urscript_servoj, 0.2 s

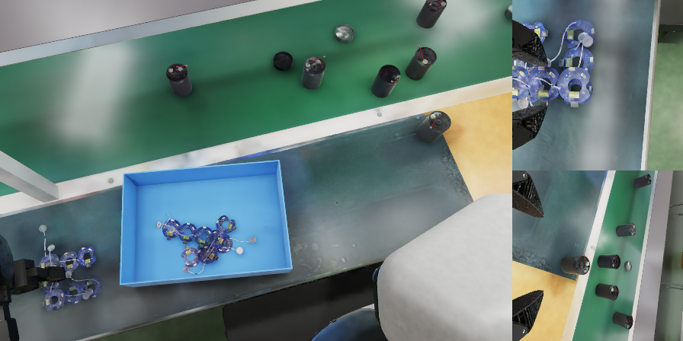R joints 32 -8 -60 -138 -1 44 77, 268 -451 218, 75 30 -59, 36 -93 -2, 92. L joints 98 106 67 -59 -96 -54 20, 316 625 32, 1 -4 -100, -7 100 -4, 53. Camera 139 166 966, 33 -8 -94, -25 -97 0
servoj([0.5519, -0.1337, -1.0393, -2.4091, -0.0147, 0.7619, 1.3505]) # right
rq_move(0) # right
servoj([1.7088, 1.8481, 1.1634, -1.0382, -1.6676, -0.9486, 0.3530]) # left
rq_move(110) # left

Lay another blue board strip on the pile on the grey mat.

servoj([1.7263, 1.8605, 1.1625, -1.0214, -1.6655, -0.9386, 0.3582]) # left
rq_move(151) # left
